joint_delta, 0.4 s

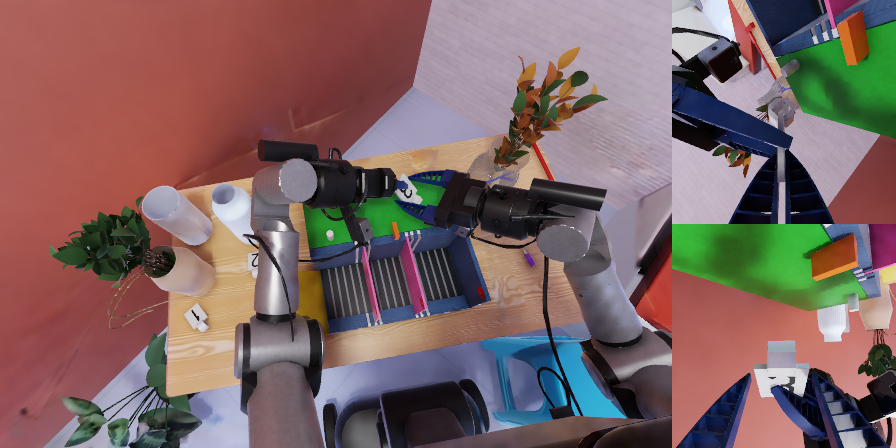R joints -22 -22 5 -111 -58 58 61, 488 -38 285, 58 69 -42, -76 65 3, 61. L joints -55 19 -2 -67 74 84 -88, 499 -28 290, 10 -83 -55, 43 53 -73, 5. Camera 199 138 895, 37 -2 -93, -19 -98 -5

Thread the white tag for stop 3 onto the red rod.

R511490492482491507505501 L500500500500500500500495
